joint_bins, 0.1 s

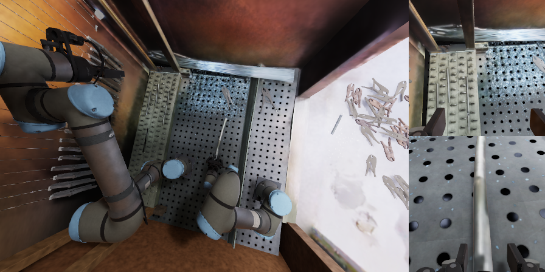R joints 168 -41 137 -199 -132 71, 137 88 36, 71 1 -70, 1 -100 0, 46. L joints 109 -107 79 -88 -97 15, 378 549 713, 48 1 -88, 2 -100 0, 88. Camera 187 60 1160, 8 15 -99, 26 -96 -13

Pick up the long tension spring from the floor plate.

128 129 128 127 128 128 136 128 128 128 128 128 128 255
